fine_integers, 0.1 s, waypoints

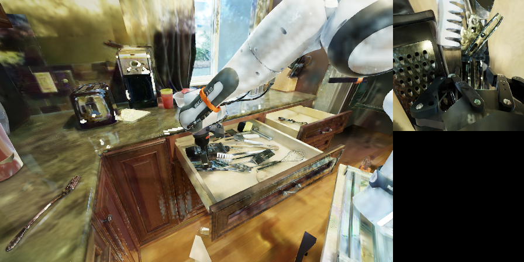R 562 183 -141, -21 -3 -98, -63 76 11, 55. Camera 205 602 336, 62 -62 -48, -72 -70 -3
56228,18250,-14082,10088,-27486,-638,5541

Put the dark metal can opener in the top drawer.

55745,18067,-14337,9987,-27647,-563,269
